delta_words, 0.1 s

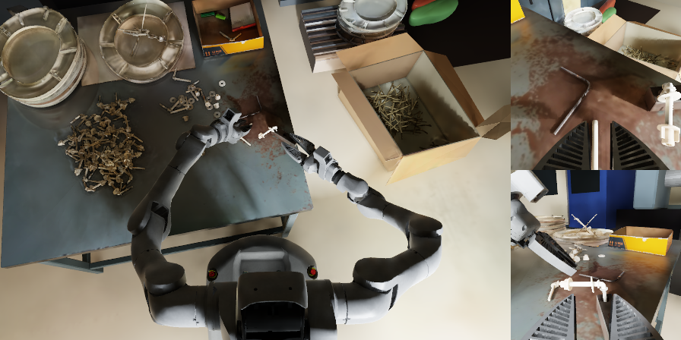R 126 1308 602, -69 23 69, 70 0 71, 42. L -42 1334 687, 46 72 52, 76 -1 -65, 24. Camera 1389, 0 94 34, 100 0 0

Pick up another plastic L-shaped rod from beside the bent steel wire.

R right 0 tipaway 0 open 1 L left 5 down 6 away 1 tipaway 1 tipright 1 close 1
